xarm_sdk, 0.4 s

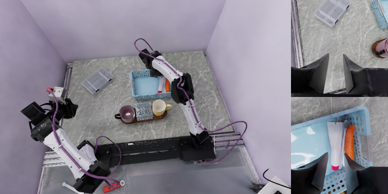R 461 -142 100, 39 -39 -84, -23 -92 32, 36. L 207 347 261, 85 -21 -48, -23 -97 2, 34. Camera -148 -1 940, 47 -3 -88, -10 -100 -2
right.set_servo_cartesian([460.6, -141.7, 99.8, 159.3, -26.7, -4.7])
right.set_gripper_position(348)
left.set_servo_cartesian([207.3, 347.3, 260.6, 177.9, -61.5, -11.7])
left.set_gripper_position(324)

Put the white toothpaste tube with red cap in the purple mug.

right.set_servo_cartesian([461.9, -131.3, 81.5, 155.6, -26.7, -3.6])
right.set_gripper_position(346)
left.set_gripper_position(327)
